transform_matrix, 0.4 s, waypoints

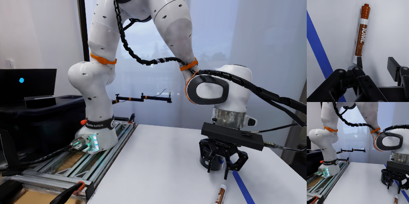R 495 -130 72, -7 -15 -99, -93 37 1, 46. Camera 339 -498 414, -17 95 -28, 98 17 0
matrix: -0.360 -0.931 -0.068 0.495 -0.918 0.366 -0.153 -0.130 0.167 0.008 -0.986 0.072; gripper: 0.046

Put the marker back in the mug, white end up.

matrix: -0.496 -0.859 -0.129 0.504 -0.832 0.513 -0.213 -0.161 0.249 0.002 -0.968 0.053
